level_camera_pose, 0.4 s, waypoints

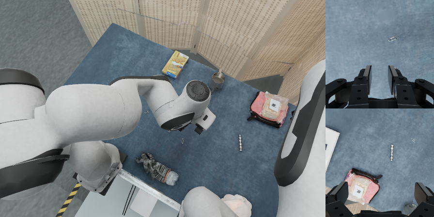R 425 569 171, 2 100 2, -100 2 4, 85. L 101 851 251, 1 100 1, -63 1 -78, 22. Camera 1021, 0 94 35, 100 0 0
R606642293502600502400502504085 L525713313501600501437501422022

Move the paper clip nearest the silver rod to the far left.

R606642293500600500400500507085 L557735292500600500430500429022
